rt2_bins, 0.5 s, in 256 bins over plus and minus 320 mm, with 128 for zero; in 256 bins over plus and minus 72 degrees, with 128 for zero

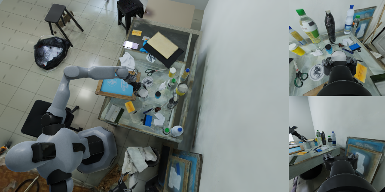R 417 -308 183, 92 30 -26, 31 -95 0, 90. L 667 304 122, 44 -50 -75, -75 -66 0, 86. Camera 552 -99 1441, 8 28 -96, 96 -28 0

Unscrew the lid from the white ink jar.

0 128 128 128 128 128 128 0 128 126 127 128 128 128 125
